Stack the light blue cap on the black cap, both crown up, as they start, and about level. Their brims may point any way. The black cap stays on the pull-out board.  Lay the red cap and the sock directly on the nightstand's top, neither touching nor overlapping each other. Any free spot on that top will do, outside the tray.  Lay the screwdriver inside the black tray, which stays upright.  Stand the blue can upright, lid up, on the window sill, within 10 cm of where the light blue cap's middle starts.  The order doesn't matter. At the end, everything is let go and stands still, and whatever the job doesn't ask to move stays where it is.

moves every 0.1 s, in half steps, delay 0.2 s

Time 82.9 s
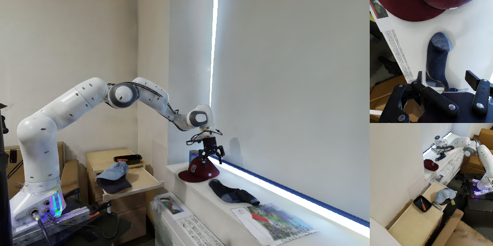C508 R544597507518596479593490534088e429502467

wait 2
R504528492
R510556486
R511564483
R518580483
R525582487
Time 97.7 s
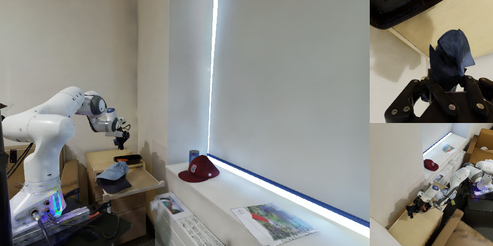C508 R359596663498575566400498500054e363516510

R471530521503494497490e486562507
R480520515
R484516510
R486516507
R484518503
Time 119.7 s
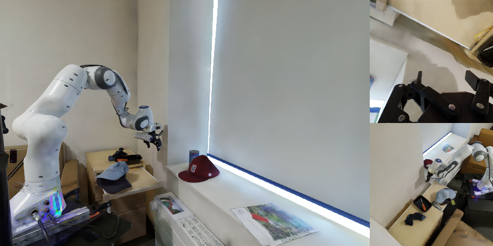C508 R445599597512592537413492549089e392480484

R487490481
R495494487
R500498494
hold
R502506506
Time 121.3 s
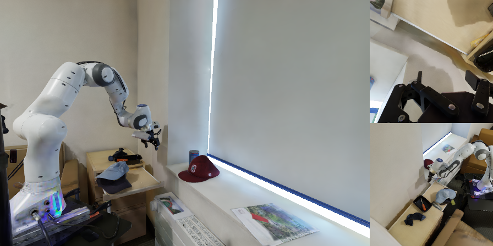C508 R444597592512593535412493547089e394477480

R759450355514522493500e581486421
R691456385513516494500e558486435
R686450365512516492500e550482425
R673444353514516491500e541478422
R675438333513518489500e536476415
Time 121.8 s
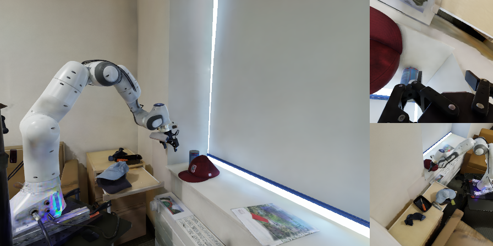C508 R485592569520591537418495557088e405476470

R663442329511518488500e530476416
R615454367509514489500e518480435
R552468429506508494500e502484463
R504480482505502496500
R482486510
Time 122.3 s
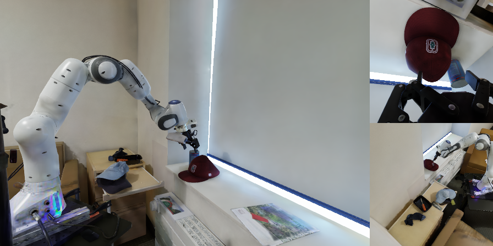C508 R516584540529588538425497566088e412475458

R479488514
R486490503
R490490497
R491492493
R491494493
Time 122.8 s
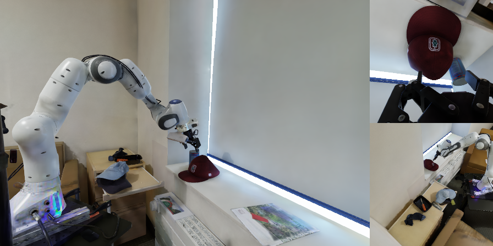C508 R514583542529587540424496565088e412474457

R494496494
R496498495
hold
hold
hold
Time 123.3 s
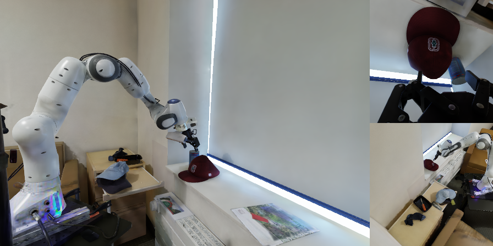C508 R513582541530586540424496565088e411473457

R504502501
R504502501
hold
hold
hold
hold
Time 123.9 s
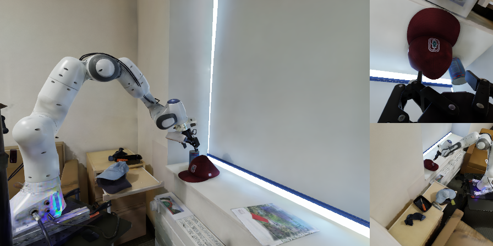C508 R513582541530587540424496565088e412474457

R503500503
R517522518506500494500
R531544534512500485500
R532552538514500485500
R537572546514500485500
R542572549514500487500
R549564549514500487500
R545552544514500491500
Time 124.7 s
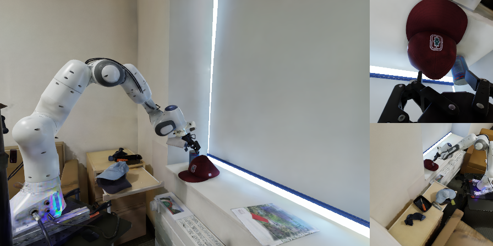C508 R517590545538581544424500565088e417479459

R542542541511500494500
R538532536508500497500
R535524534508500497500
R530520532506500498500
R523520530
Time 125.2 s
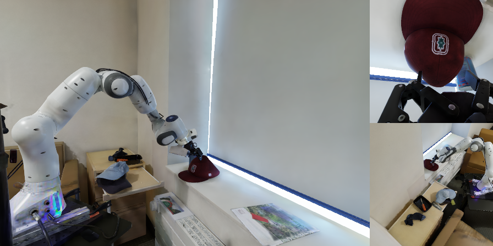C508 R522599550542578547425501566088e423489462

R521520529
R521520524
R522520522
R521518518
R520514514
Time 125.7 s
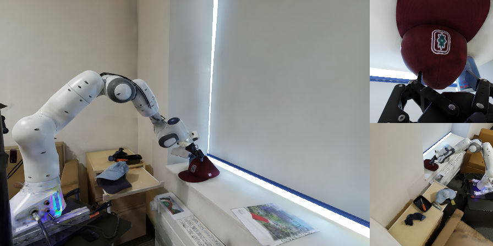C508 R523602553542577548425500566088e425493464

R517510511
R514506510
R511506509
R511506507
R508506506
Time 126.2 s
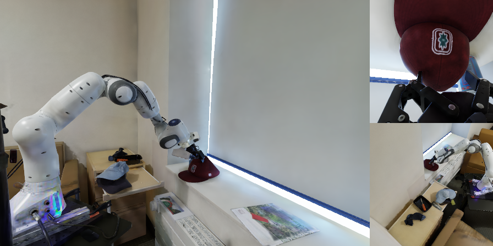C508 R525603554542577548425500566088e426495465

R506504504
R503502503
hold
hold
hold
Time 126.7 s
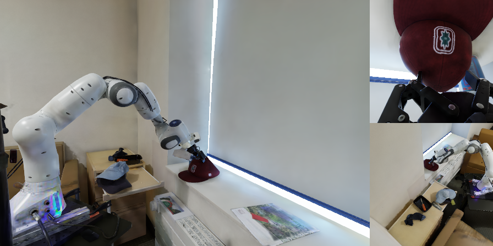C508 R526604555542577548425501566088e427496465

hold
hold
R497500499501500502460
R497500499501500502460
R497498499501500502460
R497498499501500502460
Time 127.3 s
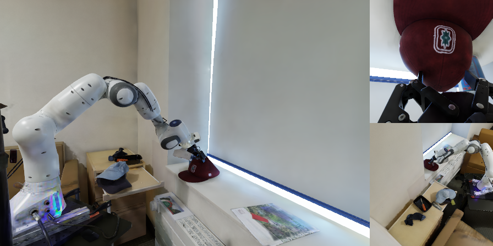C508 R526603555542577548424501565076e427496465

R497498499501500502460
R497498499501500502460
R497498499501500502460
R496498499501500502463
R496498501501500502474
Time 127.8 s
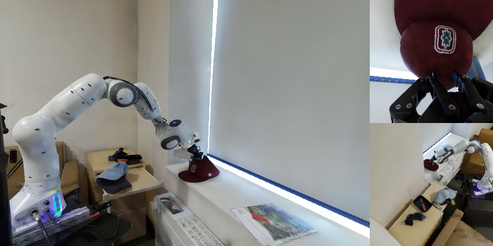C508 R526603555543577548424501565026e427496465

R496498501501500502482
R496498501501500502487
R496498499501500502488
R492460494500500500489
R490424489500500500489
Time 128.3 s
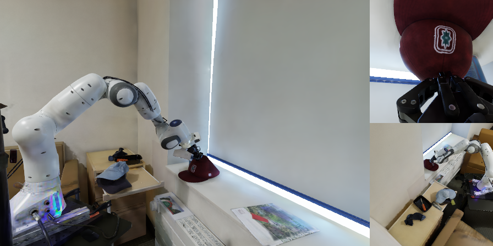C508 R526603555542577549424500565011e426495464

R473394471
R456378452
R456410452
R460446457
R470480468
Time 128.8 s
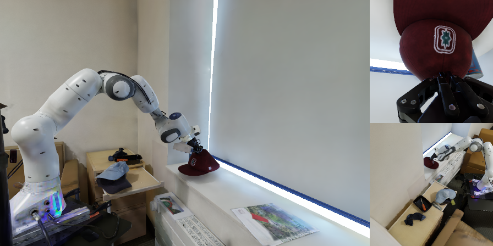C508 R525588553542576550424500565011e423488461

R478498480
R487504488
R493500492
R498494494
R501490496
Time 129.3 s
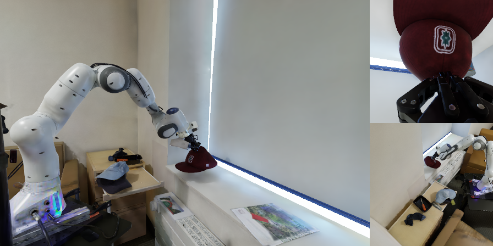C508 R521587550541577549424500565011e420482458

R501490497
R502492499
hold
hold
R503504501
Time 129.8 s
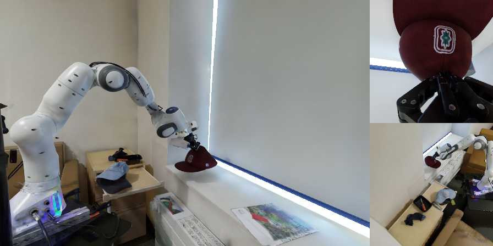C508 R521585549542577549425499566011e419481458

R501504502
R503502503
R503502503
R503502503
R503502503
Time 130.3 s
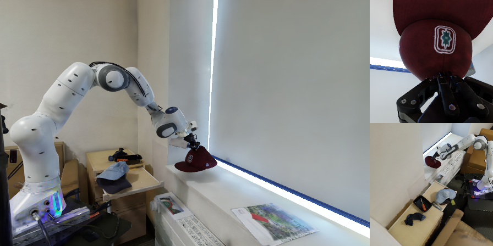C508 R521586549542577548425500566011e419481458

R503502503
R503502503
R479502514498498501490e490494508
R419502535492490507490e462474519
R333500556484478514490e419444530
R245496559474470522490e371412530
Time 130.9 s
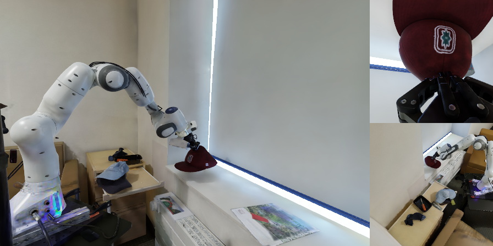C508 R518586551541577549423500564011e416479460

R285488532477478519490e383418517
R253476501473478520490e358404494
R238476460470480523490e347400468
R301484446474488522490e379420464
R292482432476490521490e376424448
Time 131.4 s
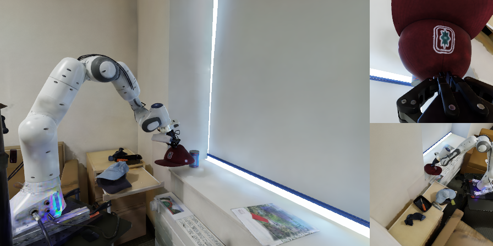C508 R477587564524586545412500548011e401470464

R311484424477492521490e390436439
R343490425481494517490e410448442
R397490441488500513490e439464453
R448490454493504509490
R484492465494506506490
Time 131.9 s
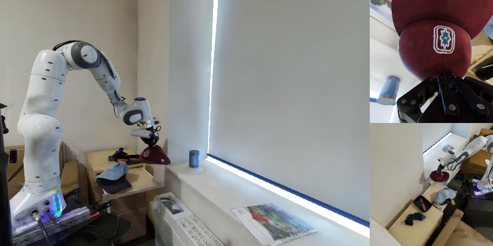C508 R444585558512593536408496539011e384460459

R498496475496506506490
R498496482496506506490
R495496485496506506490
R494496489497504503490
R495494493
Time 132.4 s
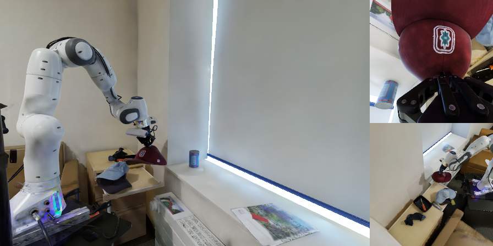C508 R443585554510593534409495541011e381458457

R497496497
hold
hold
hold
hold
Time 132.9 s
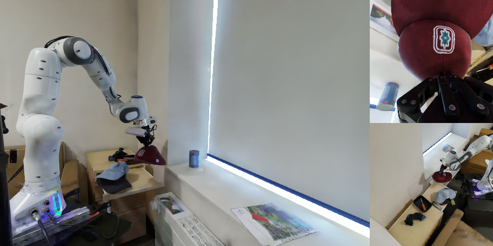C508 R442584553510594533409495542011e380458456

R500502511e502502506
R488500540502496499490e507508519
R473498586504490499490e509516539
R452496642508482497490e514530565
R428500694509476497490e518546595
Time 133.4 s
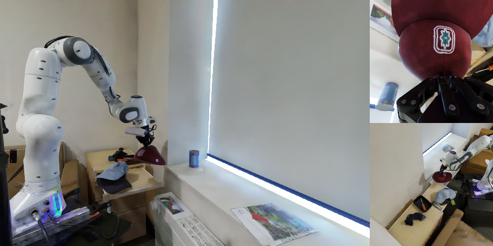C508 R440584556510594533408495540012e380459458

R400512736509472497490e515564624
R369524764509468497490e509584647
R405530702508476499490e508572622
R382538708508476499490e496586628
R351542717509472497490e481600634
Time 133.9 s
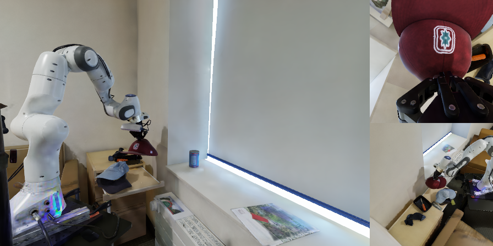C508 R417581591505591541403496522012e378465470

R386534671508478497490e482584606
R334538687510474499490e463600614
R294546688512472498490e443616617
R342540650509478497490e456598594
R300548650512476498490e438614596
